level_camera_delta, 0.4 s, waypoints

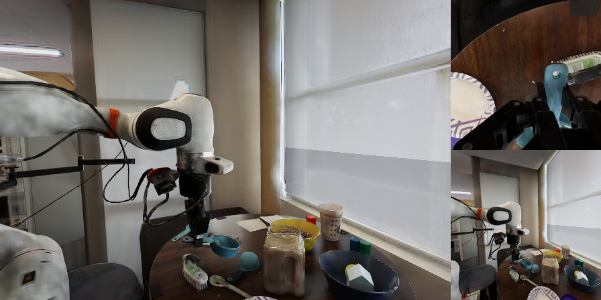R -75 256 518, -1 100 0, -40 0 92, 22. Camera 410, 0 7 100, 100 2 0

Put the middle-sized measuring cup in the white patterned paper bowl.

R576529388501499499478
